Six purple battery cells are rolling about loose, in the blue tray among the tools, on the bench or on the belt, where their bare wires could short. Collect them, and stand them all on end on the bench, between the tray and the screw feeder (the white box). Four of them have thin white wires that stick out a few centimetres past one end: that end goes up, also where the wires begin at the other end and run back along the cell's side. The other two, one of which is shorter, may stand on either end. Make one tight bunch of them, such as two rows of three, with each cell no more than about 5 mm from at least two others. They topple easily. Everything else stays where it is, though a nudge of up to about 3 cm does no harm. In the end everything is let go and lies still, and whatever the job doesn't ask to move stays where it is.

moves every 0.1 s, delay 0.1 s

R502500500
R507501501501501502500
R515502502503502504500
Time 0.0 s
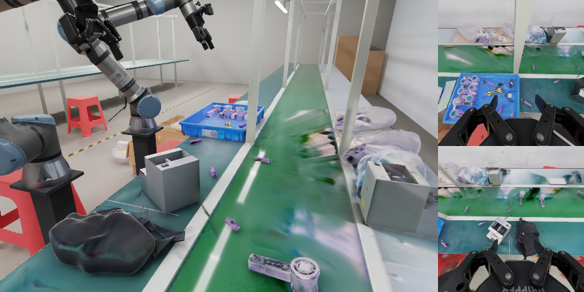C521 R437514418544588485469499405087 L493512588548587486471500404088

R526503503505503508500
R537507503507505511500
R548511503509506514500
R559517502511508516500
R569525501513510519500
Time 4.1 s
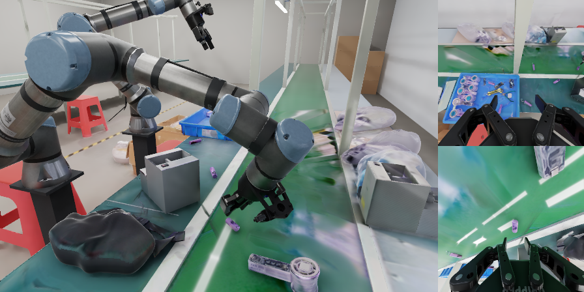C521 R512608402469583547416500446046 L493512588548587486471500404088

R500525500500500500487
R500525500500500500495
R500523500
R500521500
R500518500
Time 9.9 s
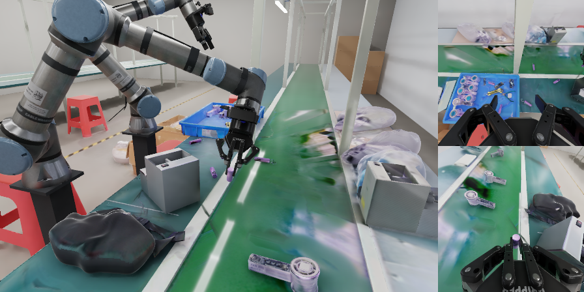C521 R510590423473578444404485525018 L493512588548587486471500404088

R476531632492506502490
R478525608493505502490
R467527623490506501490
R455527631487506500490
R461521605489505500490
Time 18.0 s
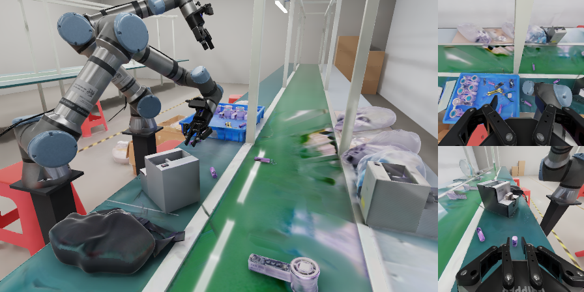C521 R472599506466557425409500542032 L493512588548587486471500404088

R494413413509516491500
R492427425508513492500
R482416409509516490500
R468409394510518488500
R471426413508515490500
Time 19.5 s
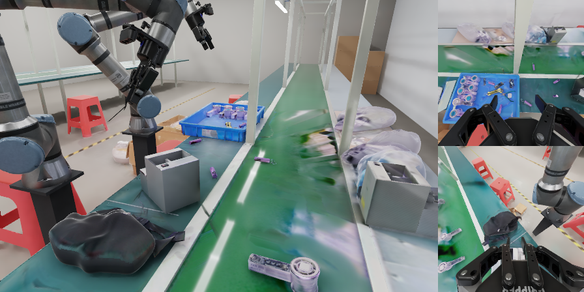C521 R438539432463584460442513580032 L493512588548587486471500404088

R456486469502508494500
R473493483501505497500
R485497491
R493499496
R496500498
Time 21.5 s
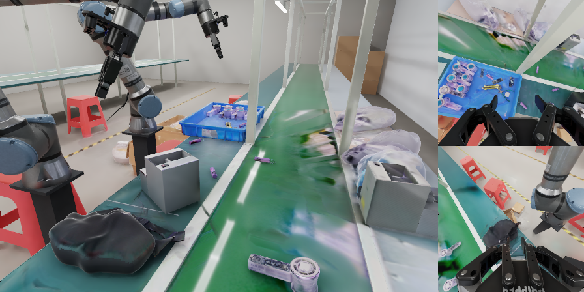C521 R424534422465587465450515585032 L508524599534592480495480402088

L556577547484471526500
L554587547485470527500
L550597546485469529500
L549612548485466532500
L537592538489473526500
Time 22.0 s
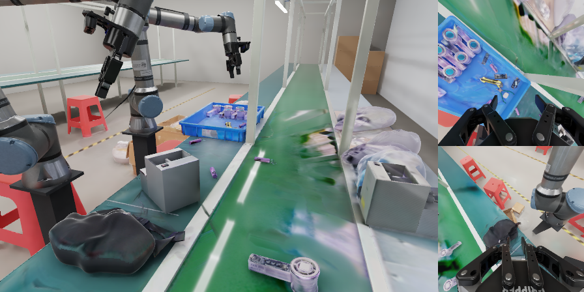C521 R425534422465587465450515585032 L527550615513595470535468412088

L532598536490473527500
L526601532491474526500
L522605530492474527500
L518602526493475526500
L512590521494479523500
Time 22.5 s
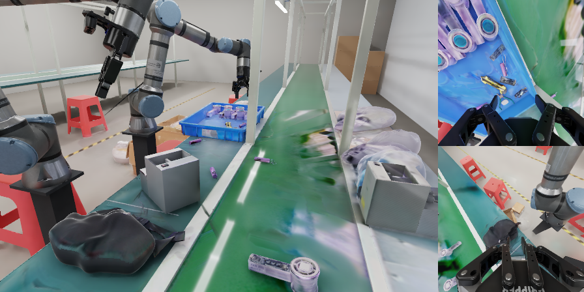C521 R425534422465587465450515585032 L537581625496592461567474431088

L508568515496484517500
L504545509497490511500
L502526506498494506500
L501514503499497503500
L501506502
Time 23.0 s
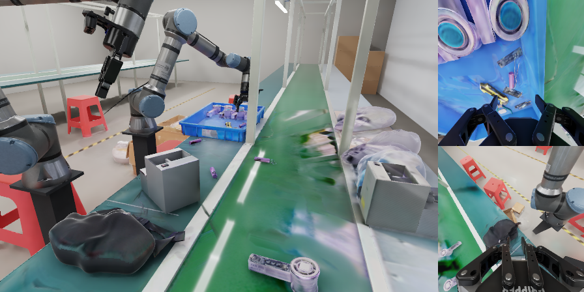C521 R425534422465587465450515585032 L539600630487589456581484443088

L501503501
hold
hold
hold
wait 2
L500502500500501500460
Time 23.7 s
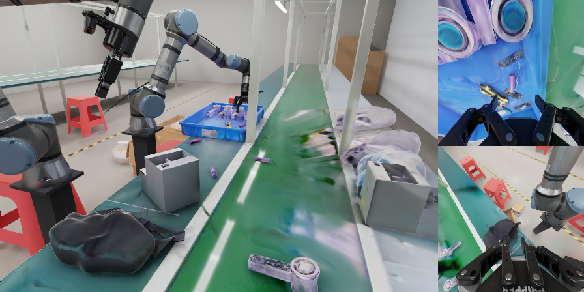C521 R425534422465587465450515585032 L540601630487589456581484444088

L500504500500501500460
L500507500500501500460
L500508500
L500512500500501500460
L500515500500501500465
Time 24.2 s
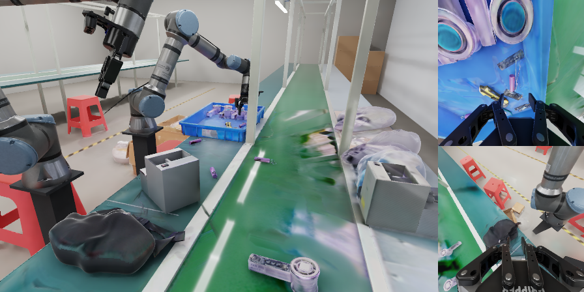C521 R425534422465587465450515585032 L540602630487589456581484444054

L500518500500501500479
L500519500500502501479
L499520500500502501484
L499520499500501501495
L499521499
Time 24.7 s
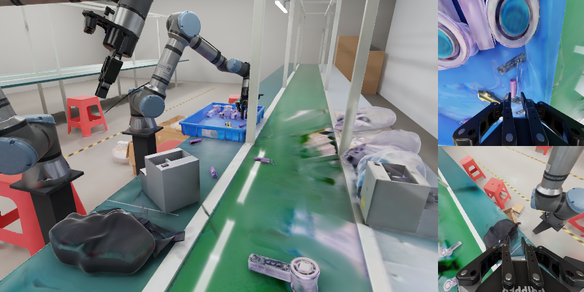C521 R425534422465587465450515585032 L540607631486589456581484443026

L499521499
L499520499
L499519499
L499516499
L499514498
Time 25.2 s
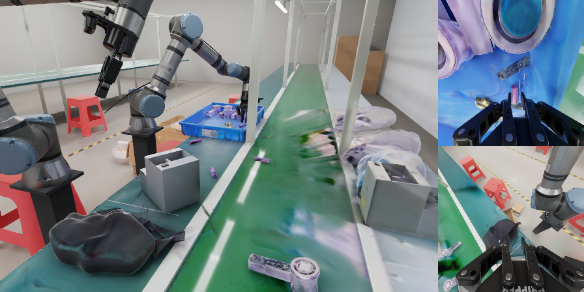C521 R425534422465587465450515585032 L540613631486589456581484443026

L499511498
L499509498
L499506498
L498504499
L498502499
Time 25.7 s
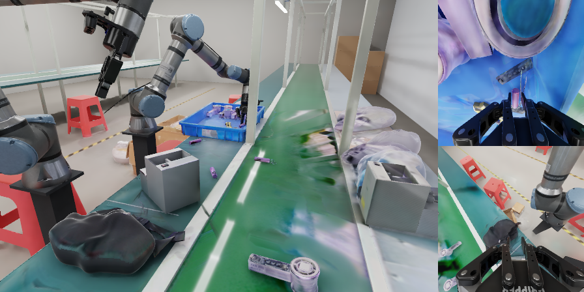C521 R425534422465587465450515585032 L540616631486589456581484443026

L498502499
L499501499500501500474
L499501499500501500474
L500500499500501500474
hold
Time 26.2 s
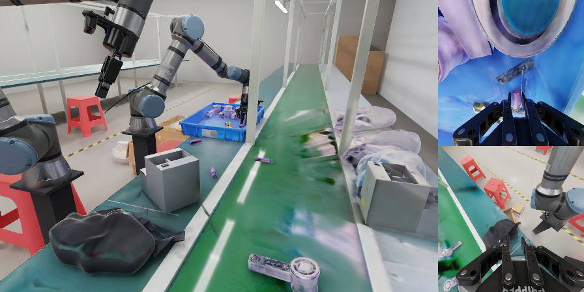C521 R425534422465587465450515585032 L540616630486589456580484442022

L500496500500500500483
L500493500500500500483
L500487500500500500483
L500481500
L501476500499503496490
L501474499497506494490
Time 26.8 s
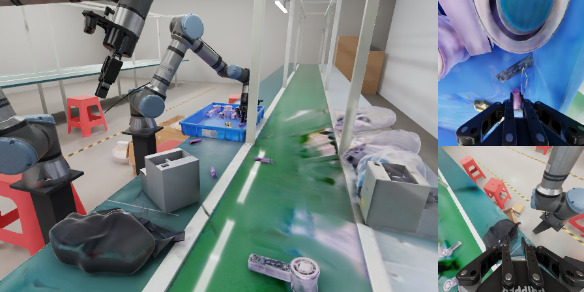C521 R425534422465587465450515585032 L540615630485588456580485442017

L501473499494512489490
L501473498492516485490
L500473497490520481490
L499474496489522479490
L498474494489523478490
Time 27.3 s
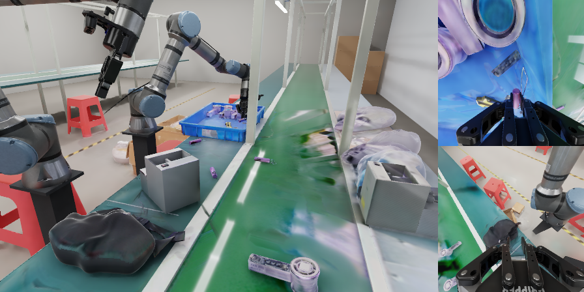C521 R425534422465587465450515585032 L540607629489587452569472433017

L497475492489523478490
L497481494492518483490
L498486496494512489490
L499491498497506494490
L500494499498503497490
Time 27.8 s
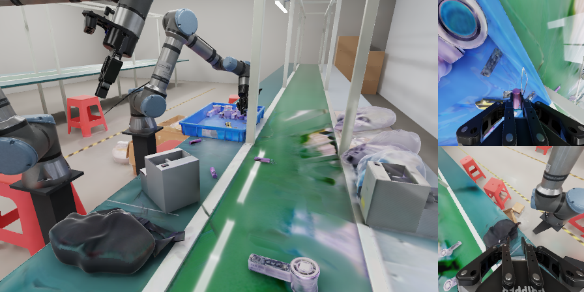C521 R425534422465587465450515585032 L539601627495583445547454425017

L500496500
L500497500
L501498501
L501498501
hold
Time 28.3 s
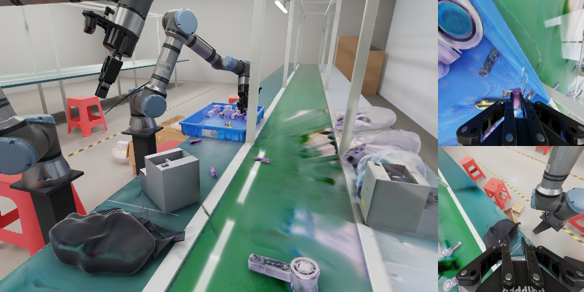C521 R425534422465587465450515585032 L539600627495583444544452425017

hold
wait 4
L498500498500501499490
L495498493499504498490
L490495485498509496490
L483492475496514493490
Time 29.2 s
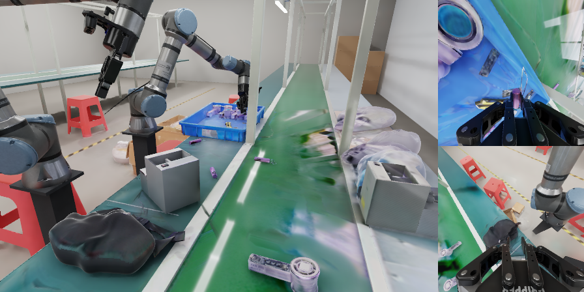C521 R425534422465587465450515585032 L539600627495583444544451424017

L476488464494520490490
L470484455492525487490
L464481448490530484490
L458479442489533482490
L454478438488535480490
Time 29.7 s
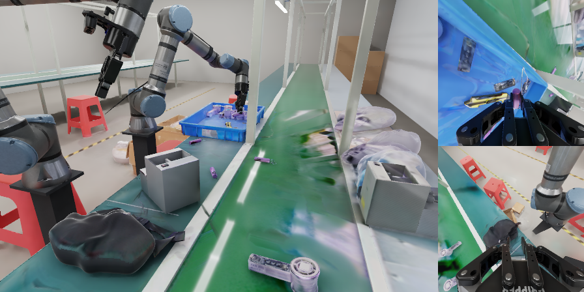C521 R425534422465587465450515585032 L531596616492580440521443421017

L450478436487536479490
L448479436486536478490
L448480437486535478490
L448481440485534478490
L450483444486531479490
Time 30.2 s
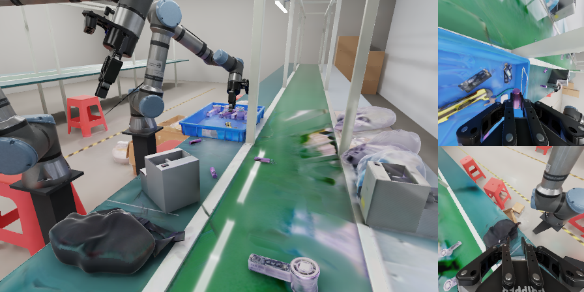C521 R425534422465587465450515585032 L517589598485574434479432429017

L454485449487528481490
L459487456488524483490
L466490464490519486490
L475493474492514490490
L483495483495509493490
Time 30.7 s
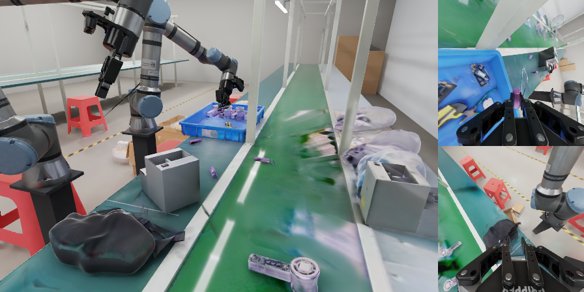C521 R425534422465587465450515585032 L504585584480568430449431448017

L490498490497505496490
L494499494498503498490
L497500497
L498500498
L499500498
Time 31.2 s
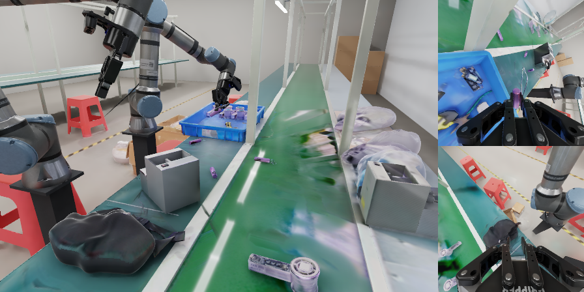C521 R425534422465587465450515585032 L501584581479567429443432454017

hold
hold
L500502496500501499490
L500504488498505496490
L501508476495510492490
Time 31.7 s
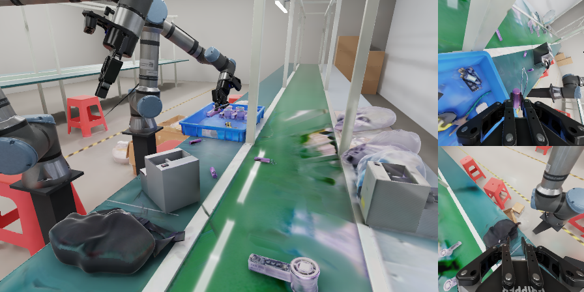C521 R425534422465587465450515585032 L500584580478566428442432455017

L501513460491517486490
L500518444487523481490
L497522429483529476490
L492525417480533473490
L486527408478535470490
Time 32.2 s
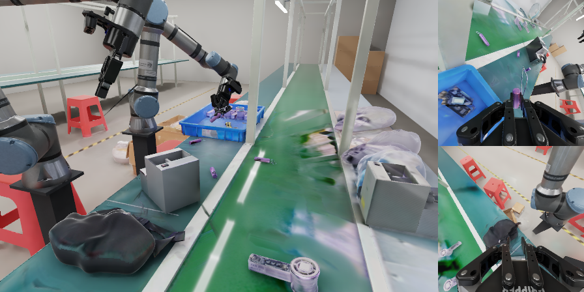C521 R425534422465587465450515585032 L500588567474562426425439474017

L480528402476536468490
L473528401474536468490
L467527402473536468490
L463526408474533470490
L461523416475530472490
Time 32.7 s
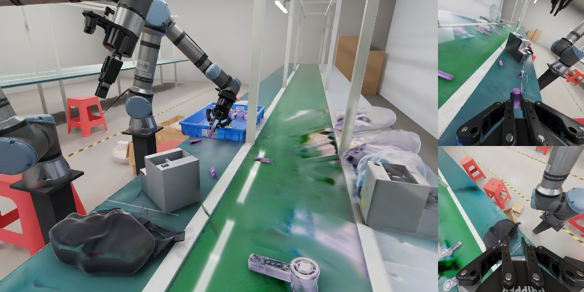C521 R425534422465587465450515585032 L494596538464553423408466519017

L462520428478526475490
L466517442481521480490
L474512458486515485490
L483508473491510491490
L490505485495505495490
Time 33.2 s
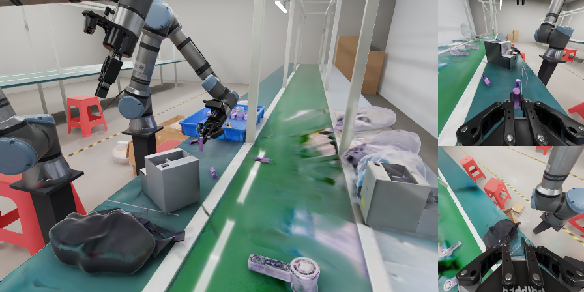C521 R425534422465587465450515585032 L483601518456545422412495547017

L495503492498503497490
L498501497
hold
hold
hold
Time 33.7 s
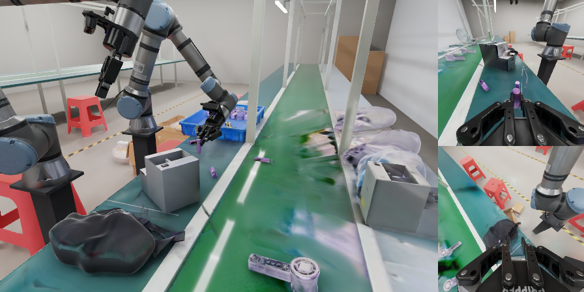C521 R425534422465587465450515585032 L481602515454544423414500551017

hold
L499502496
L497504492
L494506488
L492507485
L491508484
L491508483
L491507483
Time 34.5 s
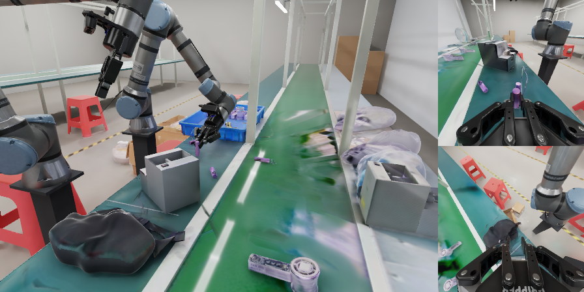C521 R425534422465587465450515585032 L479604511454545423414500551017

L490507483
L490506482
L490505482
L490504483
L491504484
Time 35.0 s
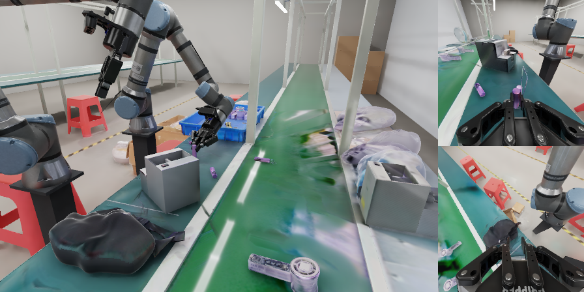C521 R425534422465587465450515585032 L476606506454545423414500551017

L492503486
L493502488
L495501492
L497501495
L498501497
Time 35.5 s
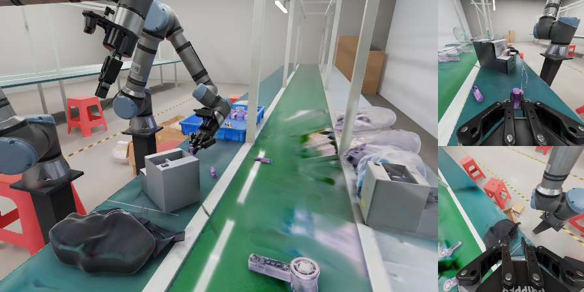C521 R425534422465587465450515585032 L474607502454545423414500551017

hold
hold
hold
L500502500
L500504500
L500503500
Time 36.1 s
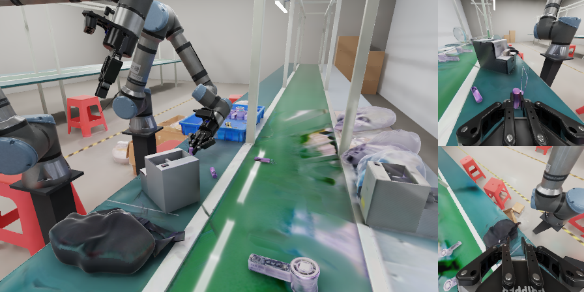C521 R425534422465587465450515585032 L474607502454544423414500551017

L500503500
hold
hold
L500500500500500500514
L500500500500500500509
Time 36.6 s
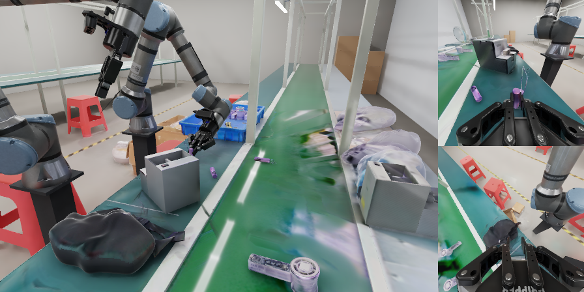C521 R425534422465587465450515585032 L474608502454544423414500551017

L500500500500500500509
L500500500500500500509
L500500500500500500507
hold
hold
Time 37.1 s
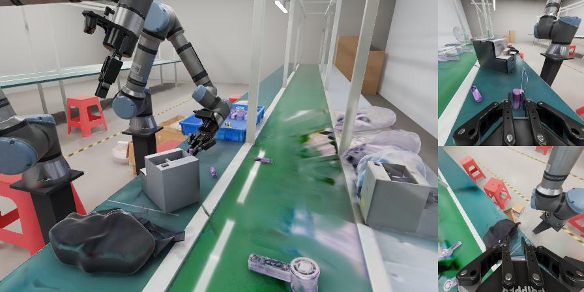C521 R425534422465587465450515585032 L474608502454544423414500551026

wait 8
L502499503
L503498505
L505494509
L508490512
L508485513
L508482513
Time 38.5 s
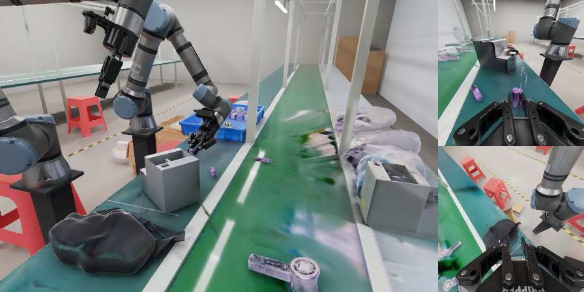C521 R425534422465587465450515585032 L474607503454544423414499551026

L508479511502496502500
L507478510504493504500
L506477508508488509500
L505477507512483512500
L504476506514479515500
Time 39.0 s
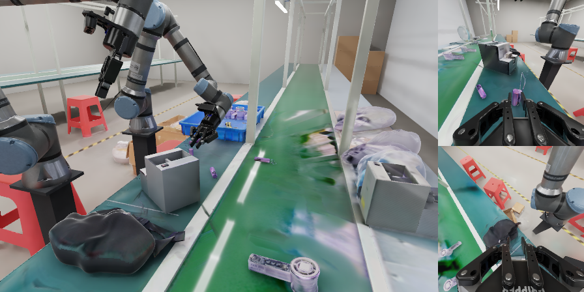C521 R425534422465587465450515585032 L477601507457545422411495546026

L504476505516477516500
L504476504516476517500
L504476503517476517500
L503476503517476517500
L503476503517475517500
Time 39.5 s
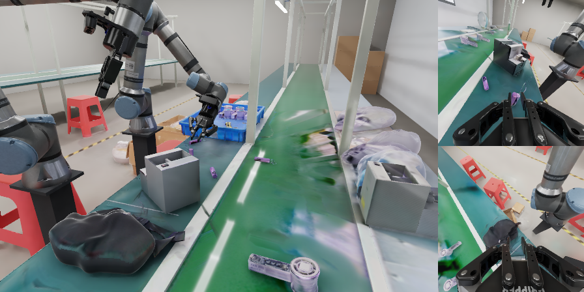C521 R425534422465587465450515585032 L478594508467552421406474522026

L502476502517475517500
L501476502517475517500
L501476501517475517500
L501476501517475517500
L500476500517475517500
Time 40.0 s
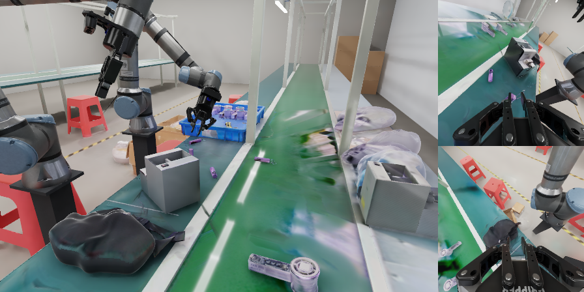C521 R425534422465587465450515585032 L478587508477561424411456492026

L500476500517475517500
L500475500517476517500
L501475500517476517500
L501474500517476517500
L500475499517475517500
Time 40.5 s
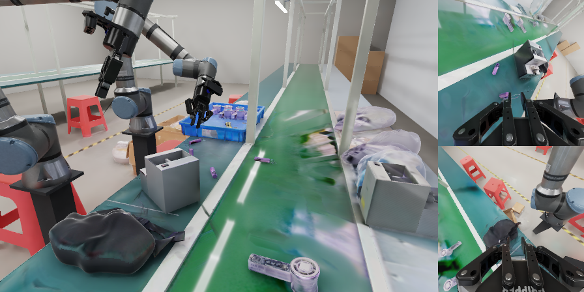C521 R425534422465587465450515585032 L478580508483571431426445461026

L500480499513481513500
L500486500509487509500
L500492500505493505500
L501495500503496502500
L501497500
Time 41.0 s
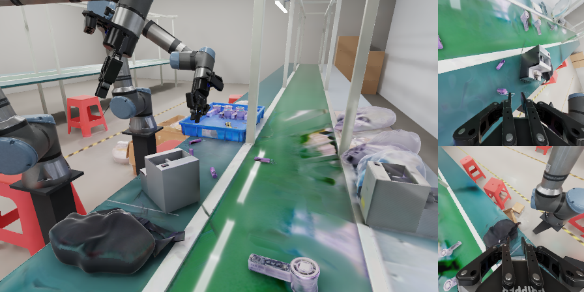C521 R425534422465587465450515585032 L478575508486577438442442442026

L501498500
hold
hold
hold
hold
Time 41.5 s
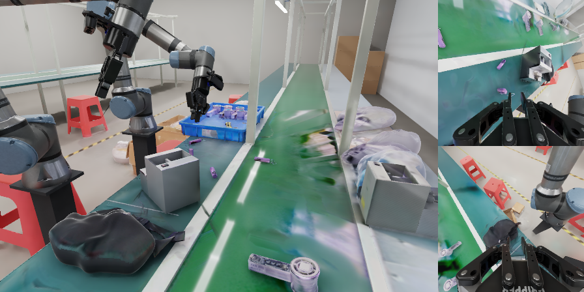C521 R425534422465587465450515585032 L478574508486578438443443441026

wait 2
L500502502500499501500
L501507507503496504500
L503514515506491509500
L505522526510485515500
L506531537515478520500
L507537547519472525500
L506541556523467528500
L504544563526463531500
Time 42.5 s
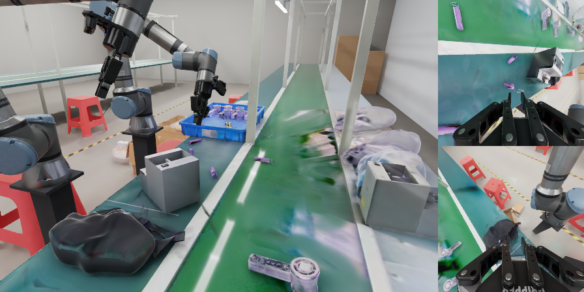C521 R425534422465587465450515585032 L480581516484582445463444426026

L501545569528460532500
L497545573530458533500
L493542575531457532500
L489539575532457531500
L487534573531459529500
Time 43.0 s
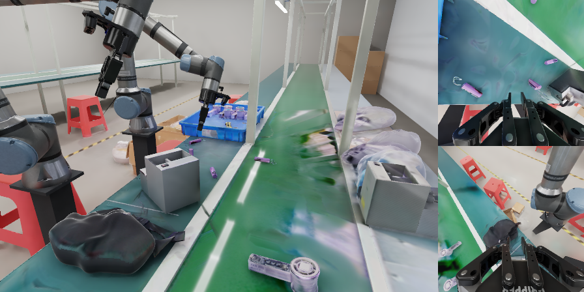C521 R425534422465587465450515585032 L481594537475589462514465407026

L485529569530462527500
L484524562528466524500
L485519554525471520500
L487515544520476516500
L490510532515483512500
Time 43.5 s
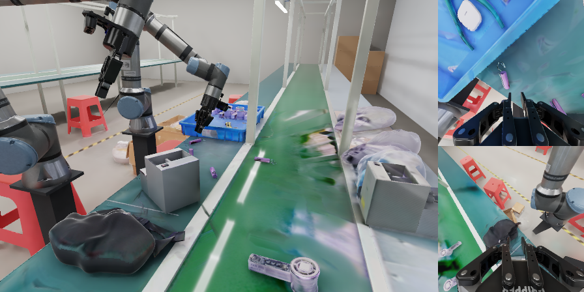C521 R425534422465587465450515585032 L477603557462590478554502416026

L493506521510489508500
L495504512506494505500
L497502506503496503500
L498501503
hold
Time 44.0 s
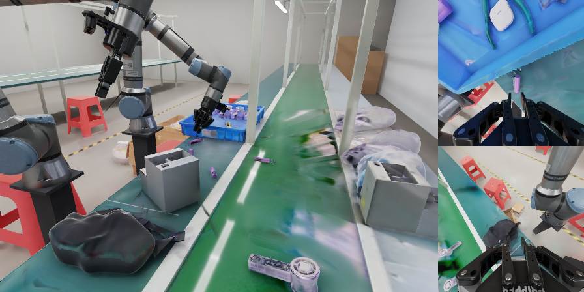C521 R425534422465587465450515585032 L475605563457589483562515423026

hold
hold
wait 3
L501506500
L502511500500499499500
L503517500
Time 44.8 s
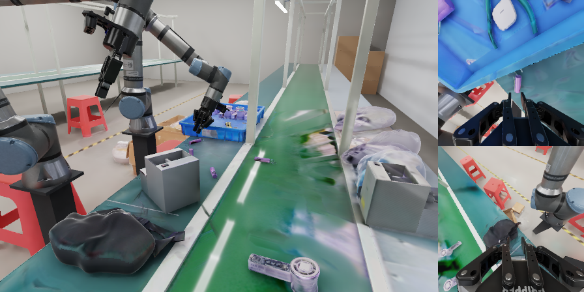C521 R425534422465587465450515585032 L475605563457588483563516424026

L502520500
L502522500
L501523500
L501522500
L500520500
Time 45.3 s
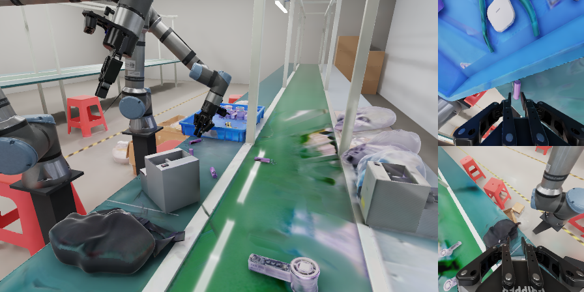C521 R425534422465587465450515585032 L475611564458589482564516425026

L500517500
L500514499
L500510499
L500508499
L500505499
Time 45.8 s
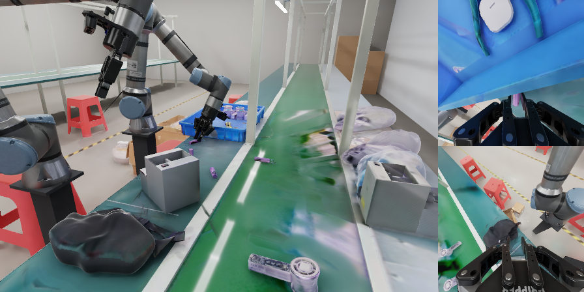C521 R425534422465587465450515585032 L475616564458589482564516425026

L500503499
hold
hold
L500501499500500500474
L500500500500500500474
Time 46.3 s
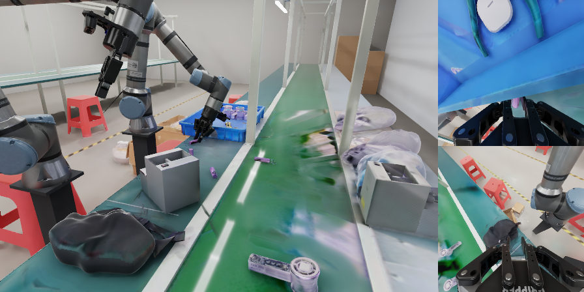C521 R425534422465587465450515585032 L475617564458589482564516425026

L500500500500500500474
hold
L500500500500500500483
L500500500500500500483
L500500500500500500483
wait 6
L500496500
L500493500
L500487500
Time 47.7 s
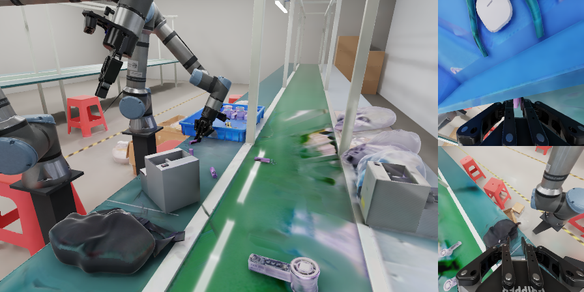C521 R425534422465587465450515585032 L475617563458589482564516425017

L501482500
L501478500498504497490
L501476499497507494490
L501475499494512489490
L502475499492517485490
